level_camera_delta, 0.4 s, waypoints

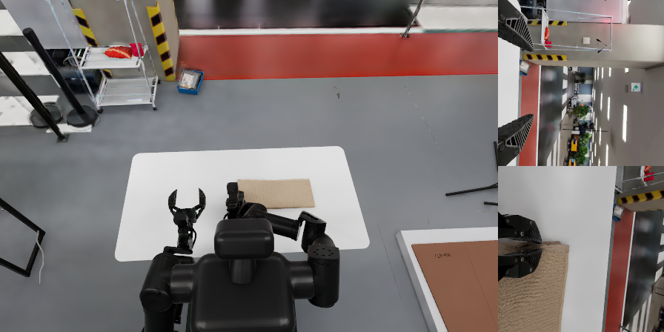R -31 1341 708, 4 62 78, 99 -10 3, 9. L -243 1147 639, -6 -7 100, 100 -4 5, 95. Camera 1374, 2 84 54, 100 -2 0

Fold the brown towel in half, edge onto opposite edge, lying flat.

R499495498500500500539
